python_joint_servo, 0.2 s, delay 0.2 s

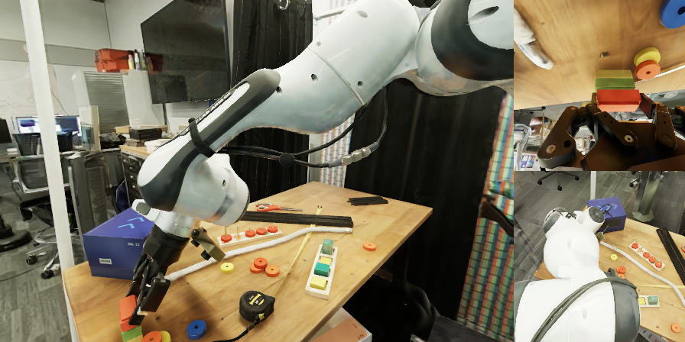R joints 16 24 13 -111 41 148 -84, 589 376 57, 10 51 -85, -98 22 1, 64. Camera 127 471 426, 71 -66 -24, -68 -73 -3
arm.servo_j([0.273, 0.424, 0.231, -1.931, 0.713, 2.587, -1.459])
arm.gripper.move(0.064)

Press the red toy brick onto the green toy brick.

arm.servo_j([0.232, 0.454, 0.274, -1.944, 0.831, 2.636, -1.595])
arm.gripper.move(0.024)
